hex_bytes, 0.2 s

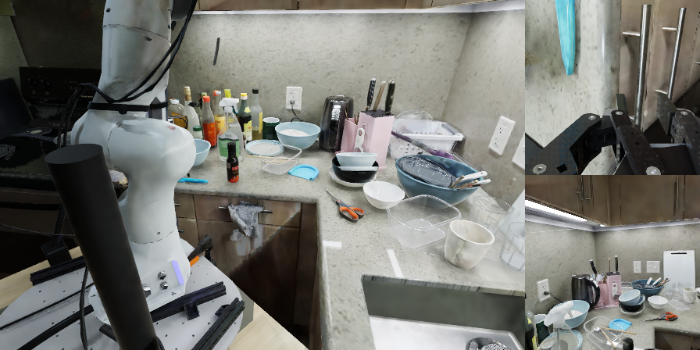R -416 537 879, 3 76 65, -10 65 -76, 34. Camera 544, 0 47 88, 100 0 0

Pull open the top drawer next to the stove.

6F88A58D38697927FDAC2
